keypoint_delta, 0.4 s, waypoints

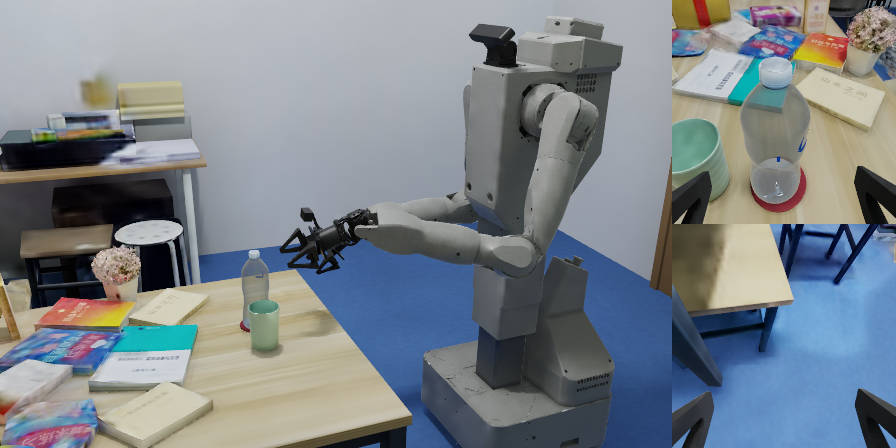R -74 928 2142, -74 64 -19, -38 -18 91, 89. L -127 695 1651, -91 34 -26, -28 -3 96, 89. Base. Camera 882, 0 34 94, 100 0 0

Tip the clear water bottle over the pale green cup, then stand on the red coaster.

R500500500 L511490501499497503501497495 B500500500
